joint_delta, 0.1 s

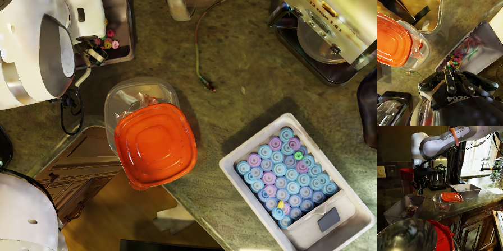R joints 5 21 7 -96 -3 118 49, 650 123 144, 0 0 -100, 59 81 0, 13. Camera 468 -213 999, 5 16 -99, 6 -99 -16

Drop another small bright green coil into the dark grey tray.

R532599503634487457538487
